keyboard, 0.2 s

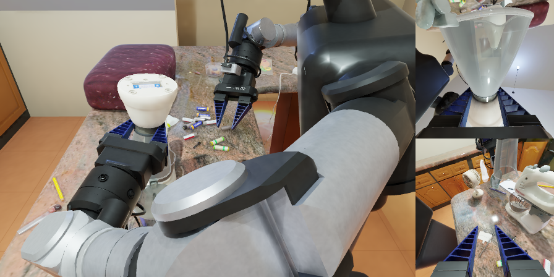R 47 438 670, -30 54 -79, -90 11 42, 40. L -117 323 502, 20 -7 98, -98 -8 20, 54. Camera 588, 0 59 81, 100 0 0

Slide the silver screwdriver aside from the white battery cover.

R> d20 f51 w3 k2 e8 j5 L> f1 x41
